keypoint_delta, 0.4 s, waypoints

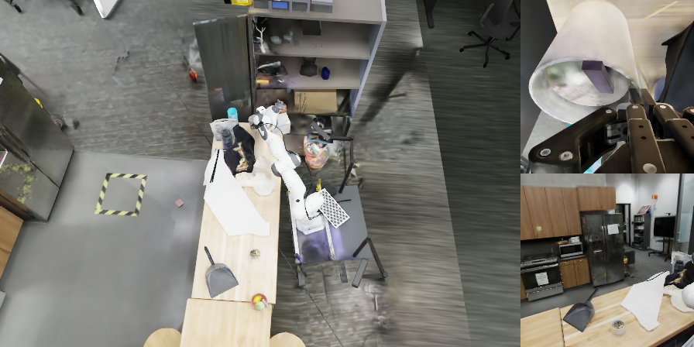R -67 2580 1776, -49 85 18, -15 12 -98, 6. Camera 2787, -1 89 46, 100 1 0

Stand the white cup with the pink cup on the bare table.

R539383394494503469502500480
